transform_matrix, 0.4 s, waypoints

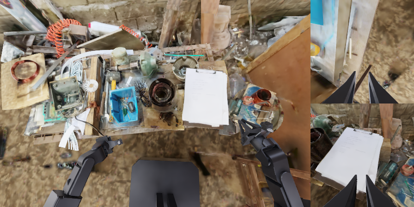R 470 -287 251, 82 29 -49, 31 -95 -4, 14. L 367 375 8, 42 0 -91, -86 -32 -40, 21. Camera 374 99 885, 25 1 -97, 4 -100 0
right matrix: 0.476 0.307 0.824 0.470 0.119 -0.951 0.285 -0.287 0.871 -0.038 -0.489 0.251; gripper: 0.014
left matrix: 0.289 -0.859 0.423 0.367 -0.947 -0.320 -0.002 0.375 0.137 -0.400 -0.906 0.008; gripper: 0.021

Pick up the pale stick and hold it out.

right matrix: 0.361 0.508 0.782 0.454 0.214 -0.861 0.461 -0.232 0.908 0.001 -0.420 0.253
left matrix: 0.376 -0.862 0.339 0.395 -0.917 -0.400 0.000 0.371 0.136 -0.310 -0.941 0.003; gripper: 0.018
